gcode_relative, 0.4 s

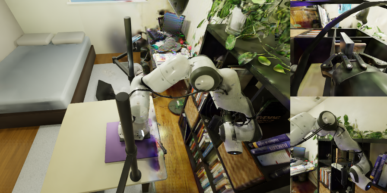R 589 41 403, 32 95 1, -2 0 100, 26. Camera -35 -528 1156, 8 69 -72, 99 -12 0

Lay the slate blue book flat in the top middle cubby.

G91 G1 X-4.1 Y0.5 Z-23.4 A0.0 B-0.1 C0.1 S0.4
